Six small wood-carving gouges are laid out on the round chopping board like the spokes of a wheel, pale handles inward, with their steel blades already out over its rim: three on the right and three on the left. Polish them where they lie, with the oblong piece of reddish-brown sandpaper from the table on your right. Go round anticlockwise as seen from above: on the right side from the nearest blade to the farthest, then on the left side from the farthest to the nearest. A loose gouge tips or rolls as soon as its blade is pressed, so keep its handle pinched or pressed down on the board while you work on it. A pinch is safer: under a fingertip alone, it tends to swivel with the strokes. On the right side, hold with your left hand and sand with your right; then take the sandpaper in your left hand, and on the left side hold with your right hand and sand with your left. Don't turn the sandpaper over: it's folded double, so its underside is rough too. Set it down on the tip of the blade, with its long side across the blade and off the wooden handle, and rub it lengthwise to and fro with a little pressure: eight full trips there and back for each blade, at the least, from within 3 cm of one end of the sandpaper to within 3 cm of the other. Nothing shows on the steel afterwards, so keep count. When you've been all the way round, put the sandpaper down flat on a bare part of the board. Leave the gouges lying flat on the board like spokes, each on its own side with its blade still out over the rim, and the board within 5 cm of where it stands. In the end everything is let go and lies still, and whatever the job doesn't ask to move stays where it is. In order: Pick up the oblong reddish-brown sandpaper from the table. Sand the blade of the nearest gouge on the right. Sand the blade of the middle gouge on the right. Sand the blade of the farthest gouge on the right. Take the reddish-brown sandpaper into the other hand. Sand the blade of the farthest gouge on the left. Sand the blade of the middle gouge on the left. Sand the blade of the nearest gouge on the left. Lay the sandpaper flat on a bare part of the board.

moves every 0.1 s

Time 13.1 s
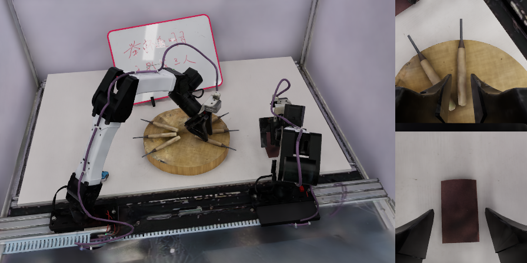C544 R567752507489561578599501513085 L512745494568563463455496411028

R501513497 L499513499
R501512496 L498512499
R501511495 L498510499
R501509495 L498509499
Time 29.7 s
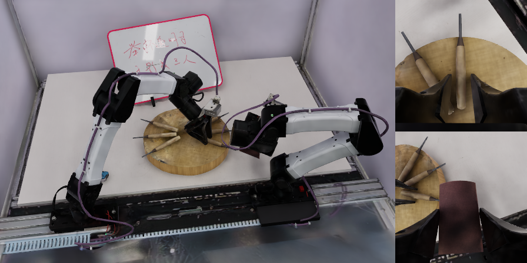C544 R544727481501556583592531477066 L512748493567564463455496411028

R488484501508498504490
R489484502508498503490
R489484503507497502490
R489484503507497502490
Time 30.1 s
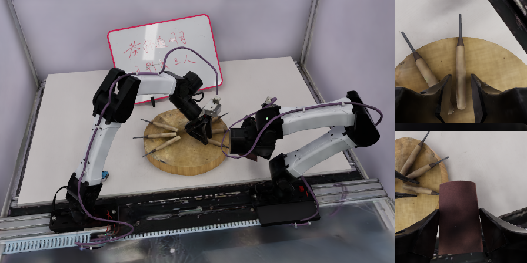C544 R541728479499556583593532480066 L512748493567564463455496411028

R489484503507496502490
R488484502507496502490
R488485501506496502490
R490485503506497502490
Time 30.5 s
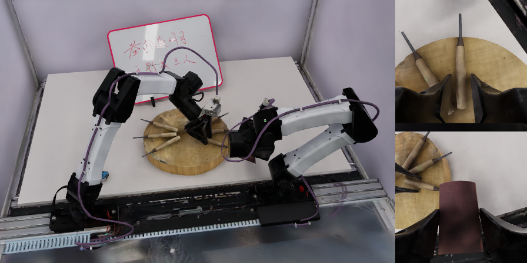C544 R540729477496556582593532483066 L512748493567564463455496411028

R492484505506498502490
R494483506506499502490
R494483506506499502490
R494483506506499502490
R493483506506499502490
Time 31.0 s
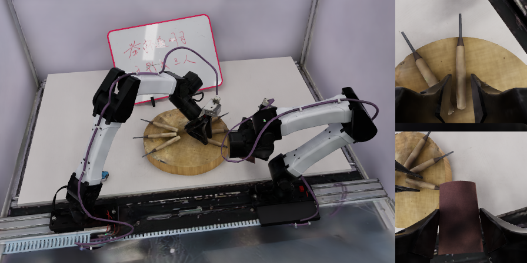C544 R539728477495556582593533483066 L512748493567564463455496411028

R495485506506499502490
R497489505506499500490
R500494504505499499490
R500496503503499499490
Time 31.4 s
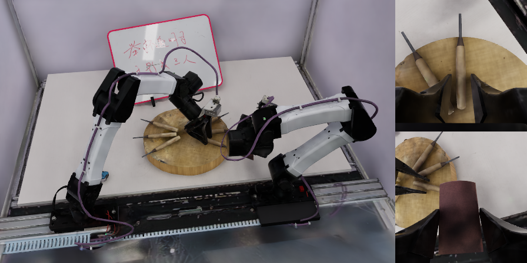C544 R538725478494553585593534486066 L512748493567564463455496411028

R500498502
hold
hold
hold
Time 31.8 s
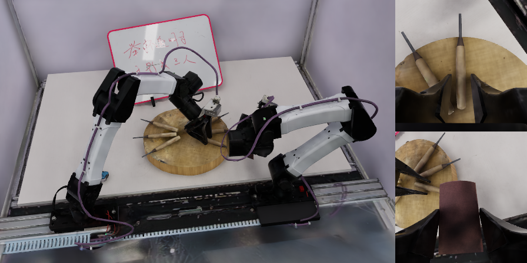C544 R538725478494551586593534486066 L512748493567564463455496411028

hold
hold
hold
hold
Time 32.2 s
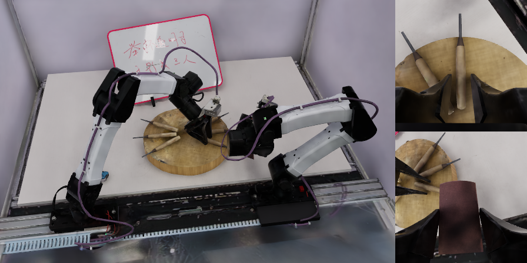C544 R538724478493551585593534487066 L512748493567564463455496411028

L500501500500500500490
L500502500500500500490
L499504499500500501492
L498507498499500502500
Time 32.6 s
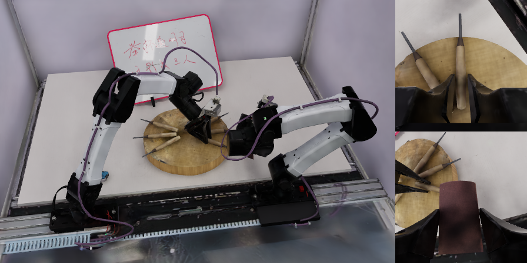C544 R538724478493551585593534487066 L512748493567564463455496411018

L497509497499500503500
L497509498
L497508498
L497508498
L497508498
L497508498
L498508498
L498507498
L498506499
